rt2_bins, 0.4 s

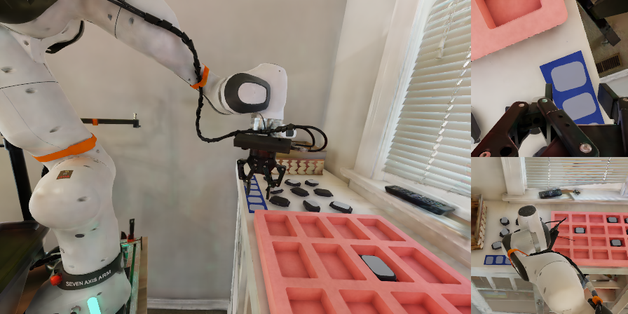R 420 -39 44, -4 -5 -100, -75 67 0, 55. Camera 150 -474 286, 39 89 -26, 92 -38 7

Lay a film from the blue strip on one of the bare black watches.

0 128 127 118 134 125 156 96
